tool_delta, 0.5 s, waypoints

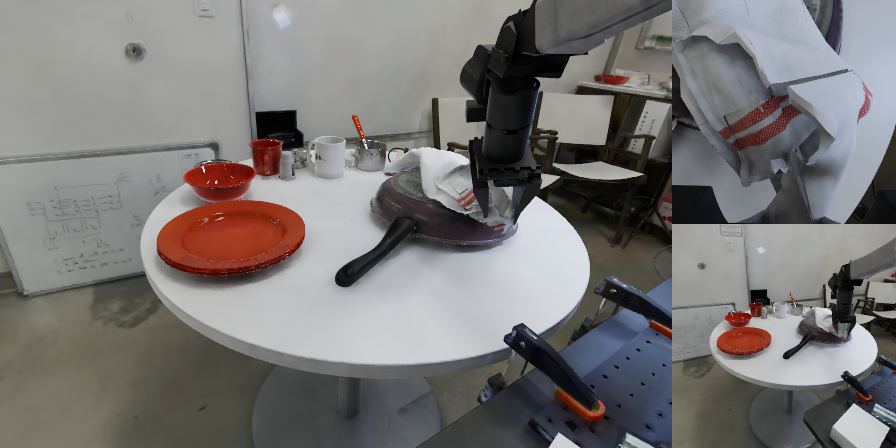R 257 250 509, 20 93 31, 97 -14 -20, 35. Camera 361, 1 47 88, 100 -3 0

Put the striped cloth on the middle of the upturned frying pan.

R506496500502501499465
